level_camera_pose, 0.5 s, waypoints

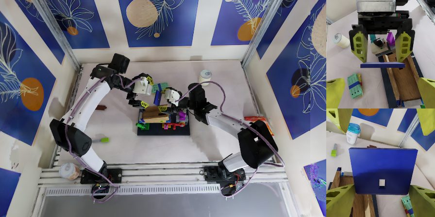R -23 731 477, -93 23 29, 20 -34 92, 65. L -77 672 470, 74 67 6, -21 31 -92, 92. Camera 949, -2 86 51, 100 2 0
R494683369407523529520466592065 L481668367574567506479531408092

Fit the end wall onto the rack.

R494683370408524530521466592025 L485670370572569510480534408092
